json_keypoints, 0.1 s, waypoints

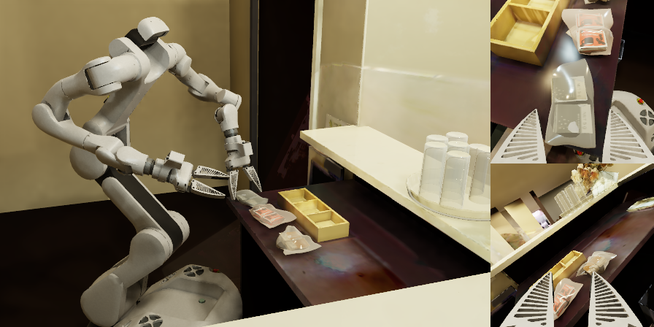R 343 -149 188, 91 31 -27, 13 -85 -51, 68. L 313 173 25, 35 -24 -91, -56 -83 0, 119. Camera 973 -1670 870, -32 88 -34, 94 34 0
{"right": {"points": [233.6, -185.4, 221.0, 337.3, -111.4, 210.9, 348.9, -186.0, 165.9]}, "left": {"points": [271.7, 201.2, 134.3, 274.1, 115.3, 25.4, 352.6, 230.1, 25.5]}}

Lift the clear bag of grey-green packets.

{"right": {"points": [241.0, -162.6, 205.0, 340.0, -81.6, 205.7, 355.5, -147.9, 150.0]}, "left": {"points": [271.5, 202.7, 126.4, 273.5, 116.0, 18.2, 352.7, 230.3, 17.5]}}
